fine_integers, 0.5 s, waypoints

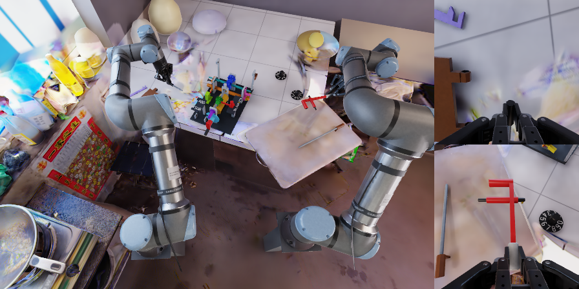R 634 -573 118, -9 49 -87, 98 18 0, 17. L 838 277 50, -12 -17 -98, 80 -60 0, 13. Camera -122 18 1068, 47 0 -89, -4 -100 -2
63366,-57282,11811,-17351,-20759,-4665,1705,83840,27719,4992,27097,13614,-2830,1328

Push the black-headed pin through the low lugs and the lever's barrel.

63366,-57283,11811,-17350,-20761,-4667,0,82093,22367,23996,27186,12451,-97,19
